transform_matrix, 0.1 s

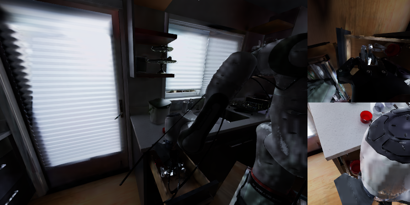R 330 242 -15, -7 1 -100, 97 -24 -7, 43. Camera 36 606 525, 77 -58 -27, -60 -80 1
matrix: 0.241 0.968 -0.069 0.330 0.971 -0.240 0.010 0.242 -0.007 -0.069 -0.998 -0.015; gripper: 0.043

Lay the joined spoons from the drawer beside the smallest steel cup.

matrix: 0.097 0.994 -0.049 0.336 0.995 -0.097 -0.003 0.190 -0.008 -0.049 -0.999 0.054; gripper: 0.003
